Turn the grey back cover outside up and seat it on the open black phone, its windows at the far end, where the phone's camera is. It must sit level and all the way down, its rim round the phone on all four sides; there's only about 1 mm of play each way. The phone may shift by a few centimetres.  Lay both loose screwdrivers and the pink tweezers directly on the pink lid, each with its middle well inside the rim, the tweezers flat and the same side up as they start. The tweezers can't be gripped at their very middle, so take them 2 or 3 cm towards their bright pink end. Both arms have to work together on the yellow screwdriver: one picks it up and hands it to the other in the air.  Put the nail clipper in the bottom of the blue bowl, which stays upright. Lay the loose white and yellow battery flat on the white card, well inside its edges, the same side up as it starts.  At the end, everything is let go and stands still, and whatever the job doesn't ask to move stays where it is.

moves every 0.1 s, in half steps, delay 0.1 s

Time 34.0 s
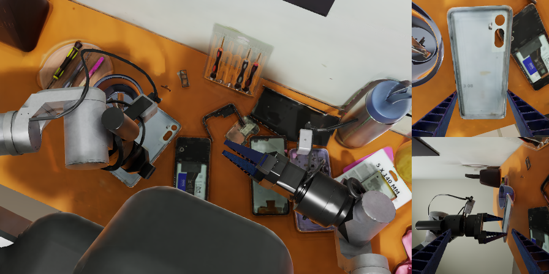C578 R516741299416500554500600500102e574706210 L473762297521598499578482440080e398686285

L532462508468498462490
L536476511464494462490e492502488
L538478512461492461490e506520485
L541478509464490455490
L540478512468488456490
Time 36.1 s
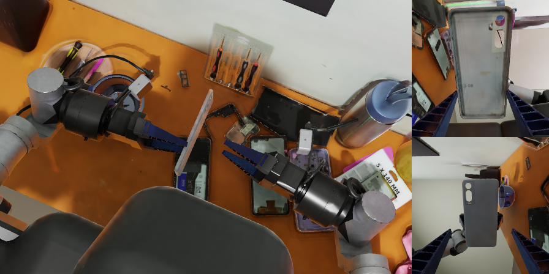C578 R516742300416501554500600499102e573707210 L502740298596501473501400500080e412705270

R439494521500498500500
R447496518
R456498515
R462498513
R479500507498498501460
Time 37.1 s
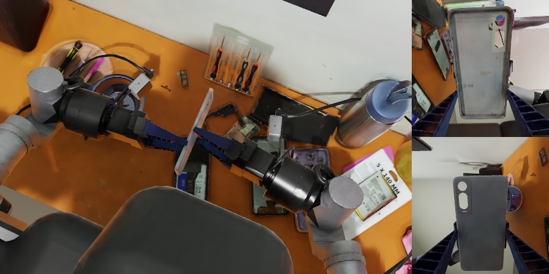C578 R502741305415501553500600499080e569708214 L502740299596501473501400500082e412705270

R505502496 L468500511500500500518
R513502494499498496490 L436498522
R513512489494488481490 L409500529507496514500
R507518485487476468490 L402500521514494527500
R501518485487470462490 L394498507520492540500
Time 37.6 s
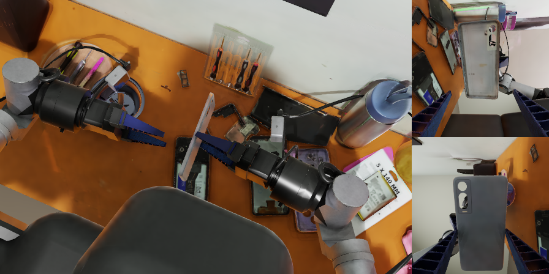C578 R504743303413511547509599494080e573706215 L488740303596509474508400496102e405700270

R500522481486466458490 L396496498524490547500
R501524478486468454490 L396492491527492548500
R504524480487472450490 L396492491525492548500
R505526477491478448490 L409492493521492543500
R505524477495482449490 L424494494519494538500e458426451
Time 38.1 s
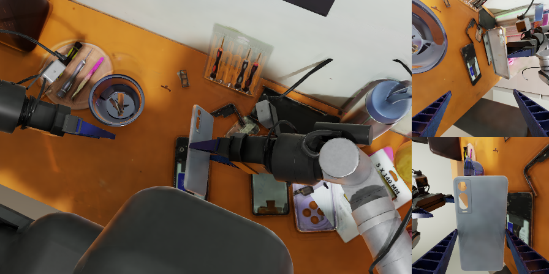C578 R505751297419556519555583488080e586693230 L459741304582556491553418478102e380678258

R504524475496486451490e512462542 L460496495511496520500e483466468
R504522475498488450490e500470542 L490494497
R506524475501492447490
R502524474503492446490
R501524472503492446490
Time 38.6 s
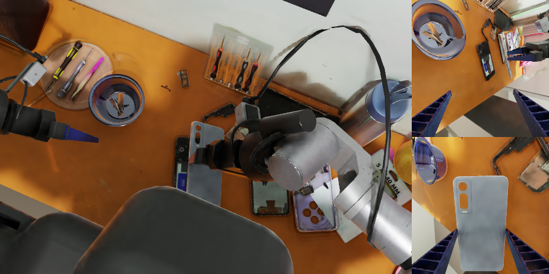C578 R509759291454588512588547490080e586684242 L454740303577563495560424475102e376671253

R504524473504494444490
R504522475504494450490
R502522476501494455490
R504514488500496475490
R497502497500498494490
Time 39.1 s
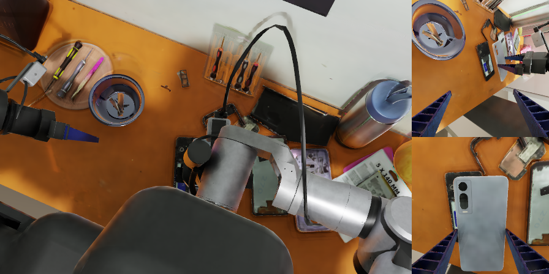C578 R510764285491599513599510494080e575683254 L454740303577563496560424475102e376671252

R505500502
hold
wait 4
R483510512501498491490
R465520521500498483490
R448526522499498479490
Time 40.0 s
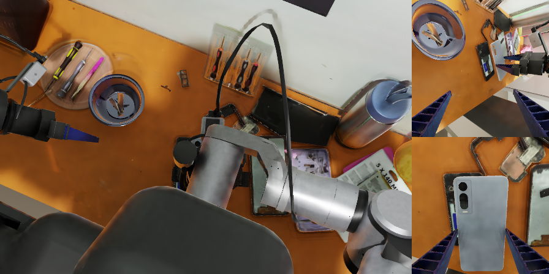C578 R508766287496599513600504495080e569683257 L454740303577563496560424475102e376671252

R456528526500498477490
R472524516501498485490
R490520508500500494490
R501522502
R497522497
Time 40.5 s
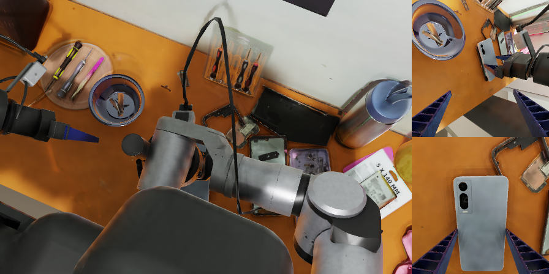C578 R501772292508599514600492496080e552685262 L454740303577563496560424475102e376671252

R498516494
R496510495
R497506492
R502504487
R503502484
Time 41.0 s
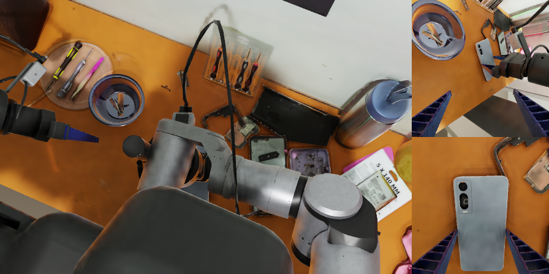C578 R501774291508599513600492496080e551686261 L454740303577563496560424475102e376671252

R507502483e510494503
R507502483e508494504
R508500487
R505502490
R503506490501500504490
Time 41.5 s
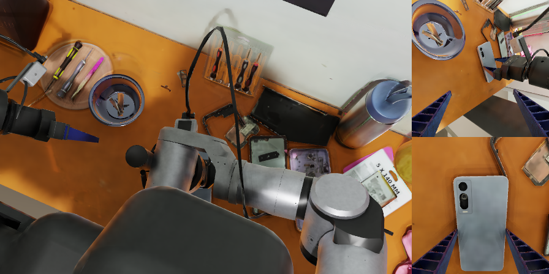C578 R502774288508599513600492496080e554685261 L454740303577563496560424475102e376671252

R503508490503500508490
R505510490503500509490
R502510493505500509490
R502510493503500508490
R499508492
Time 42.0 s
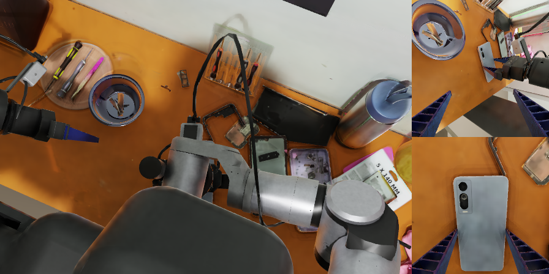C578 R503776287501598518600500496080e560686259 L454740303577563496560424475102e376671252

R500508494
R500508494
R500506494
R500506494
R500506494
R500506494
R500506494
R500506494
R500506494
R501506489
R500506487
R499502490
R497500491
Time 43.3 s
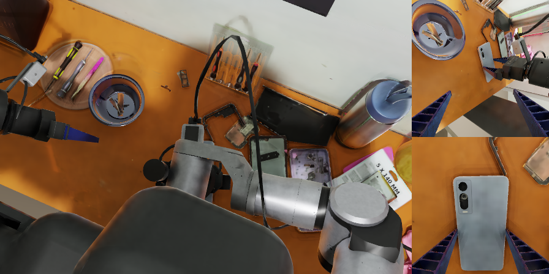C578 R503776287500598518600500496080e561686258 L454740303577563496560424475102e376671252

R497498492498502501520
R496498495500500500520
R499478496500500500515
R501458497
R509438497505500515500
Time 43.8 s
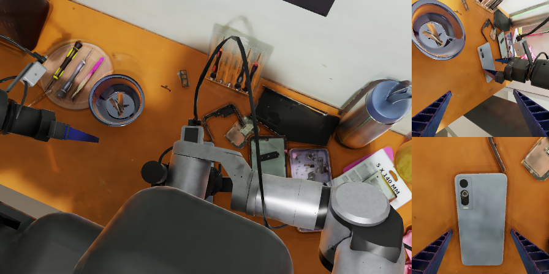C578 R503772286501598517600500496099e565685257 L454740303577563496560424475102e376671252

R520428491511500526500
R527440486511500526500
R516452484509498526500
R509476489505500515500
R502492493
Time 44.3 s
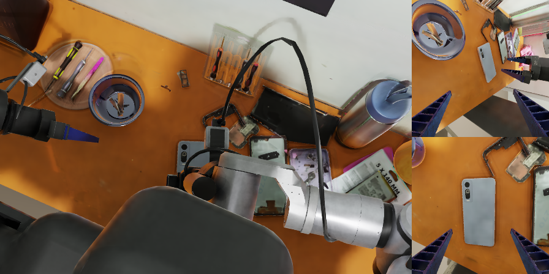C578 R508759284483595526598519496099e581680252 L454740303577563496560424475102e376671252

R496500495
hold
hold
hold
hold
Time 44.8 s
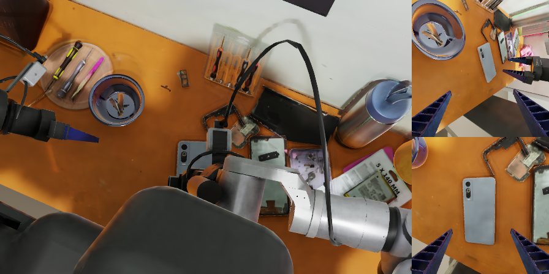C578 R508758284482595526598520497099e582680251 L454740303577563496560424475102e376671252

hold
hold
hold
hold
hold
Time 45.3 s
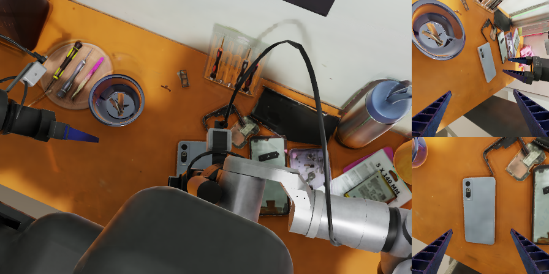C578 R508758284481595526598520496099e582680251 L454740303577563496560424475102e376671252

hold
hold
hold
hold
hold
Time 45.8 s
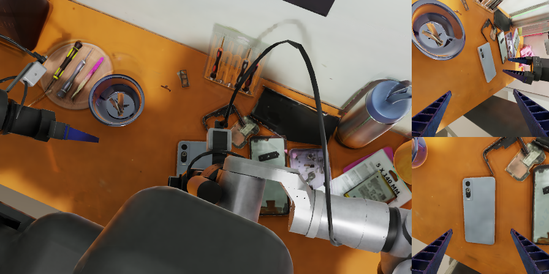C578 R508758284481595526598520496099e582680251 L454740303577563496560424475102e376671252

done
